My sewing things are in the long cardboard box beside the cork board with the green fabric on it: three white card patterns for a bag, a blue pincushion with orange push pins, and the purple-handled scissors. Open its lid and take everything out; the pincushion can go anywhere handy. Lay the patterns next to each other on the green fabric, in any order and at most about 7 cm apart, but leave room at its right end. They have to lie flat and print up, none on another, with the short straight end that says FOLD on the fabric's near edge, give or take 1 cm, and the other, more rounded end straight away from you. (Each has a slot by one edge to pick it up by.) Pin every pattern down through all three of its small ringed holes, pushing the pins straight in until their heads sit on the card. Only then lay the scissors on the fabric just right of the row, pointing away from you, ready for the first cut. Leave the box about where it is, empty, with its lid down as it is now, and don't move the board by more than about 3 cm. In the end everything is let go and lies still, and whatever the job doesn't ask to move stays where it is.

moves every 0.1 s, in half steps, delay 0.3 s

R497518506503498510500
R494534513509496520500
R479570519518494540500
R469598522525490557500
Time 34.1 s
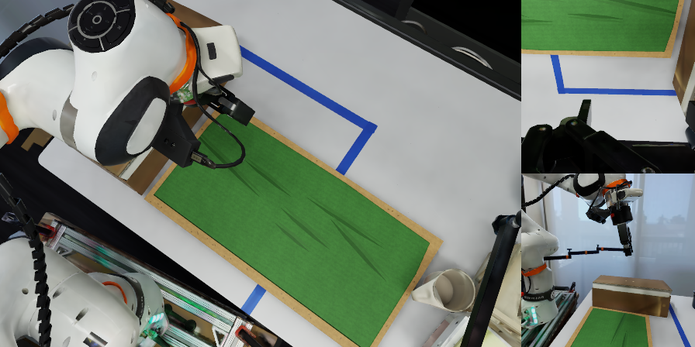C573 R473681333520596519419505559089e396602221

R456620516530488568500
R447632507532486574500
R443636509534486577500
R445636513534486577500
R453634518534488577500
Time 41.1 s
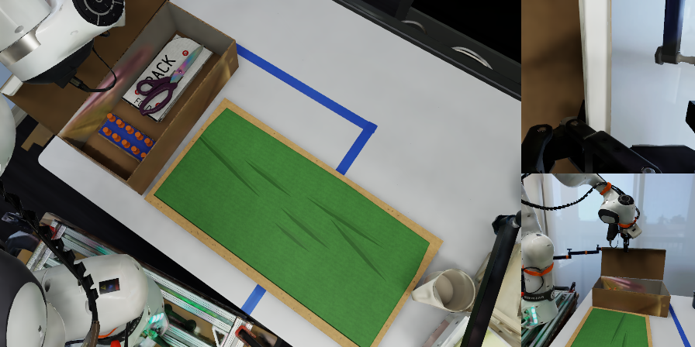C573 R384685382439568541443426537089e422594247

R477518532495504491500
R487510521496504493500
R494504515499504494500
R499502510500504496500
R499500507
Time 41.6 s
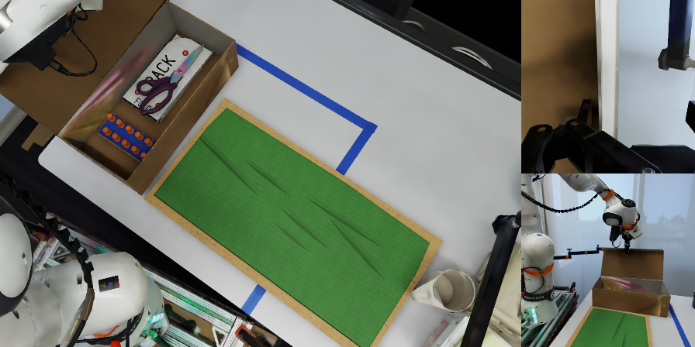C573 R376689389442573537440431540089e418594258

R498500505
R498502505
R499502503
hold
hold
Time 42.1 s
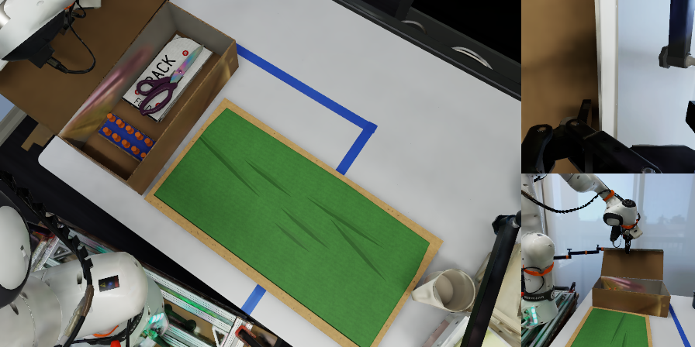C573 R376689390443573538439432541089e417594259

hold
hold
hold
hold
hold
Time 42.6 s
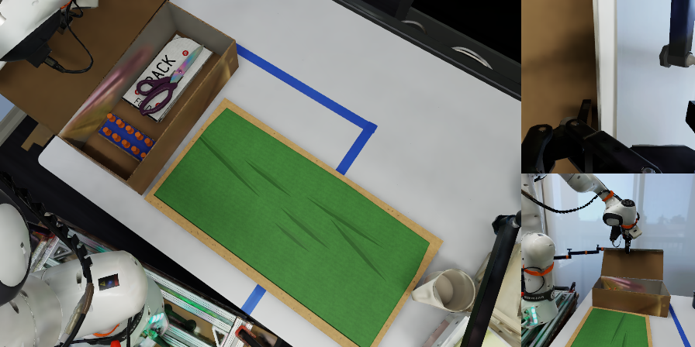C573 R375690391444574538439433542089e417594259

hold
R515498489498498497500
R529496479496498493500
R562490456490500487500
R588482432487500485500
R611476412484500484474
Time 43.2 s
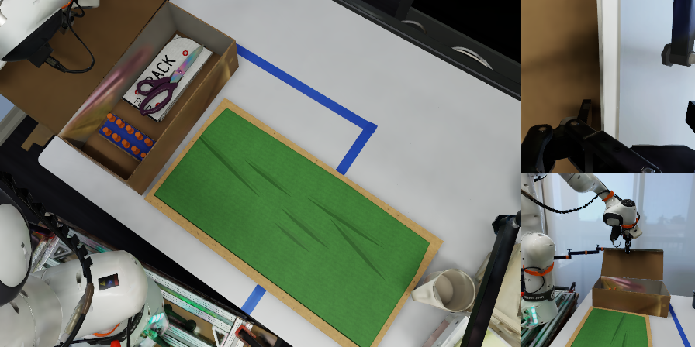C573 R377690391445575538438434542089e417594259

R623472400483500482474
R617506422478504478476
R607542449475506473487
R601592487468510468500
R601628516462512462500
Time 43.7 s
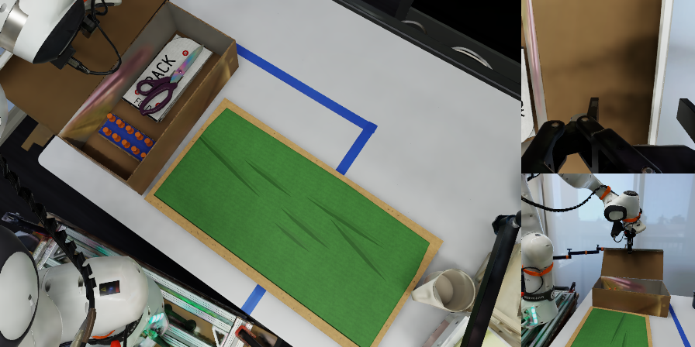C573 R395689383456584532430446547071e420594253

R606650529456516456500
R611658538455516452500
R597658537460514458500
R581654533467512466500
R553648525479508480500
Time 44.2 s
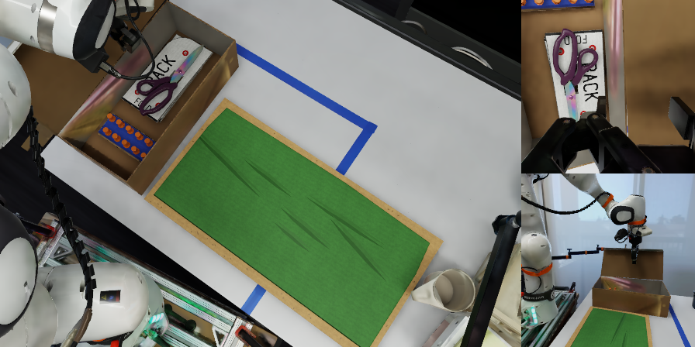C573 R416705380481597517424475560063e419595260

R535644521490506490500
R522638510494504497500
R516634505
R511608499
R505586497e514534554
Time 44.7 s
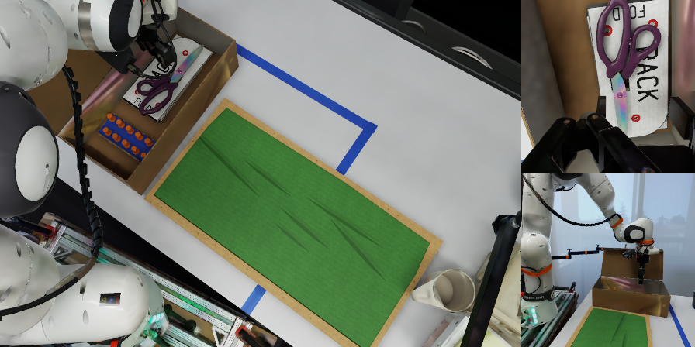C573 R428734384500600501426499567063e417601286

R502556496e516522532
R500534496
R501514497
R499504498
hold
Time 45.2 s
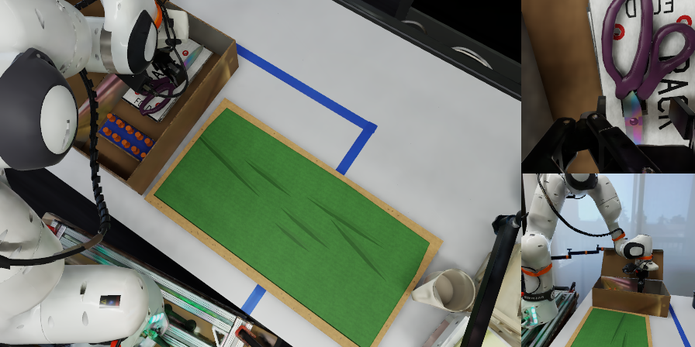C573 R430753383501600499426501567063e417608298

hold
hold
hold
hold
hold
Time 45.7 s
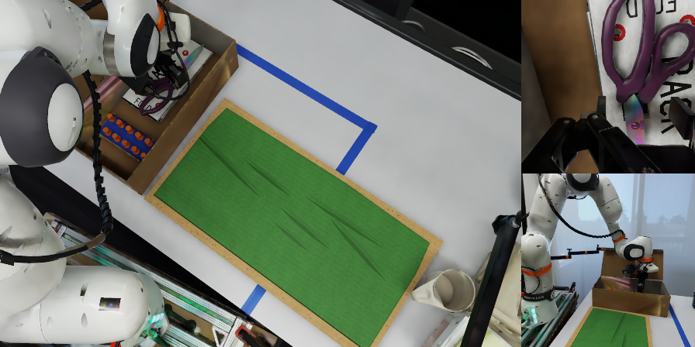C573 R430754383500600500427500568063e418609299

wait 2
R499506503
R499516507500498500500
R498524508
R498530508
R499532507
R499530507
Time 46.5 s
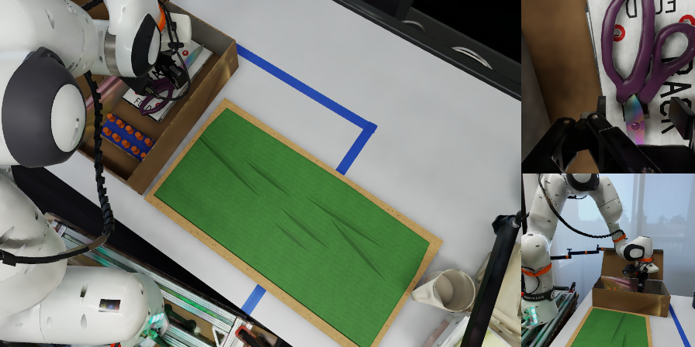C573 R429754383500600500427500568063e419609299

R501526506
R501524506
R501522506
R501524506
R501522506
